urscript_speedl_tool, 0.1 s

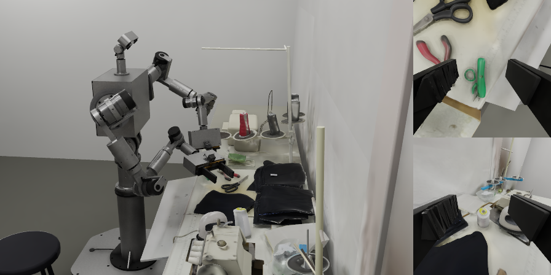R 60 698 1485, 59 14 -80, -80 -3 -60, 72. L 4 802 1837, 10 95 -28, -93 -1 -36, 71. Camera 884, 0 34 94, 100 0 0

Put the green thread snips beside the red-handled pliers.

speedl(in_tool([0.000, 0.000, 0.000, 0.00, 0.00, 0.00]), a=5) # right
rq_move(1) # right
speedl(in_tool([0.067, 0.016, -0.334, -0.05, 0.17, 0.11]), a=5) # left
rq_move(1) # left
